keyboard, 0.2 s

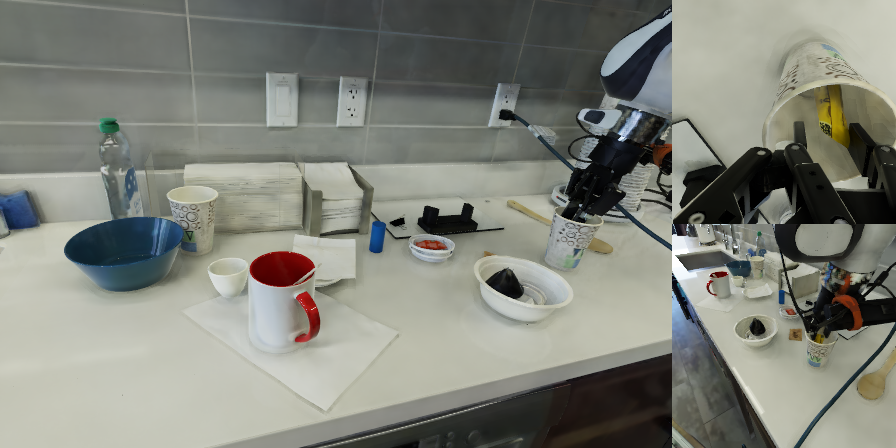R 495 290 692, -24 97 1, -7 -1 -100, 33. Camera 395, 3 44 90, 100 -8 0

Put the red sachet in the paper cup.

> a27 r13 w3
